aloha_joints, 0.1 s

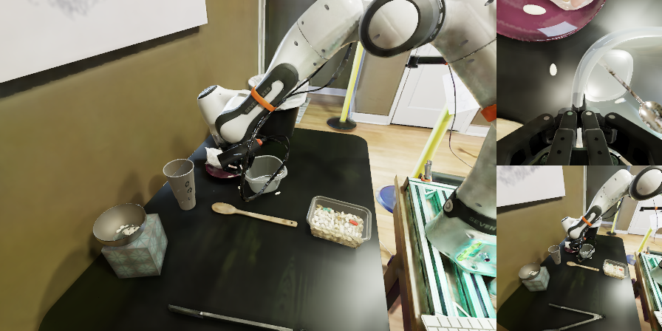R joints -9 48 6 -88 -18 121 56, 633 -80 73, -24 -15 -96, -73 -62 29, 4. Camera 341 560 637, 32 -74 -59, -93 -38 -3
[-0.155, 0.841, 0.106, -1.538, -0.316, 2.113, 0.971, 0.04]

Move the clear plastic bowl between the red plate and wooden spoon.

[-0.141, 0.858, 0.092, -1.518, -0.329, 2.135, 1.007, 0.00]
